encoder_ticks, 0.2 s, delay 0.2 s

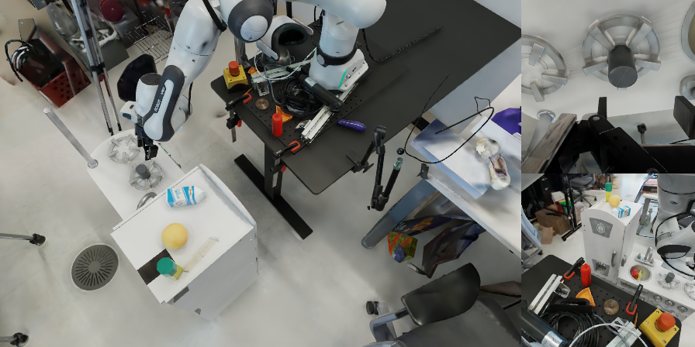R joints -14 67 1 -87 46 175 -55, 687 -223 450, 37 -3 -93, 8 100 0, 65. Camera 715 552 1535, -27 -36 -89, -80 60 0
1883,2811,2055,1053,2574,4041,1422,65

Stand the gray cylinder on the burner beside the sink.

done
